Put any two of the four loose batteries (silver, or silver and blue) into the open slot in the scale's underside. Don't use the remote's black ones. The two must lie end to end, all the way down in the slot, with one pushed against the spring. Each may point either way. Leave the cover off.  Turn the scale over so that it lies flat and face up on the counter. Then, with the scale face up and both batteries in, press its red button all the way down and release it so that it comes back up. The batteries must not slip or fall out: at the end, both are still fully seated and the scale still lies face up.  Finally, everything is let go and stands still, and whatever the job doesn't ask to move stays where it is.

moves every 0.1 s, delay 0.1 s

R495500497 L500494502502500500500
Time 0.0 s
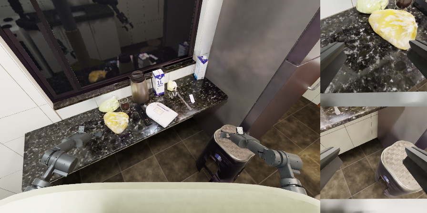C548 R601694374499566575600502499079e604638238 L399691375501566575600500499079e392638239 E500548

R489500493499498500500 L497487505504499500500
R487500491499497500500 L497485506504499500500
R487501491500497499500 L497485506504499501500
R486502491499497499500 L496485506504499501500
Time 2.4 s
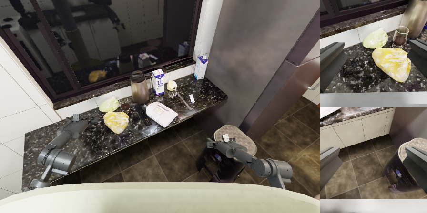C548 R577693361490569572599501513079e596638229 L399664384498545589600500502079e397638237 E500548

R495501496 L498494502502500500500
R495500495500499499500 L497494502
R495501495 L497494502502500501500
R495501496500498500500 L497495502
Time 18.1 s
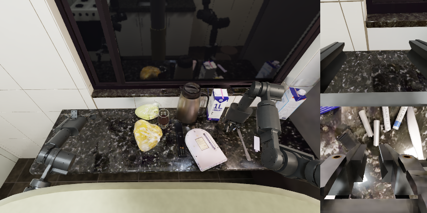C547 R599690378505599512591500459017e587612299 L399660388497540591600500504079e398639239 E500548

R500503500e500503502 L500503500e500505500
R500502500e500504502 L500502500e500506500
R499503499e500504502 L500503500e500505500
R500503500e500502502 L500503500e500504499
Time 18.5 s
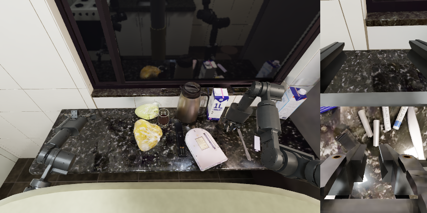C547 R599689378505599512591500459017e587612299 L399660388497540591600500504079e398639239 E500548

R500503500e500503502 L500503500e500505500
R500503500e500504502 L500503500e500506500
R500503500e501503502 L500504500e500505499
Re501501502 Le499503499
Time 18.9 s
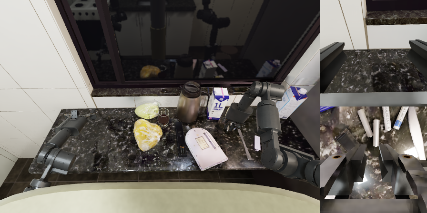C547 R599689378505599512591500459017e587612299 L399660388497540591600500504079e398639239 E500548

Re500501502 Le499503500
Re500501502 Le500503500
Re500501502 Le500503500
Re500501502 Le500503500
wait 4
R501504500
R503507500499501500500
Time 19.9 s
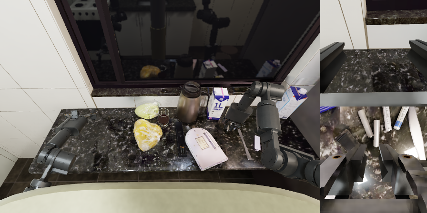C547 R599689378505599512591500459017e587612299 L399660388497540591600500504079e398639239 E500548

R503507500
R503506500
R503505501
R501503500
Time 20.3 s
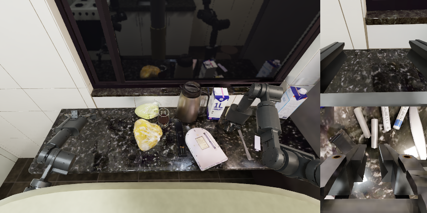C547 R600692378505599511591500458017e588612299 L399660388497540591600500504079e398639239 E500548

R501503500
R501504500
R501505500
R501505500
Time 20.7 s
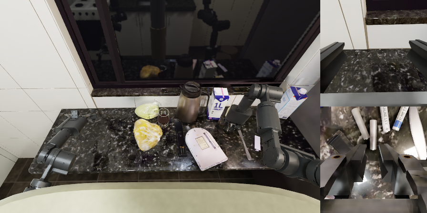C547 R601694378506599511591500458017e588612299 L399660388497540591600500504079e398639239 E500548

R501504500500501501500
R501503500
R501503500
R501503500
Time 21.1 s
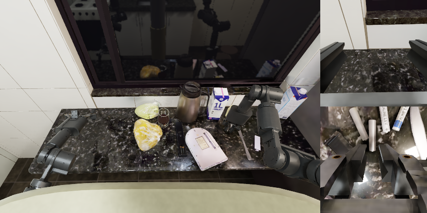C547 R601695378505599511591500458017e589612299 L399660388497540591600500504079e398639239 E500548

R501504499
R501503499
R501503500
R501504501
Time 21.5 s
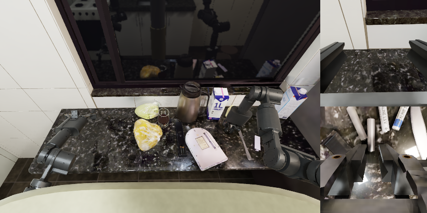C547 R601696378505599511591500458017e589612299 L399660388497540591600500504079e398639239 E500548

R502504501
R501503501
hold
hold
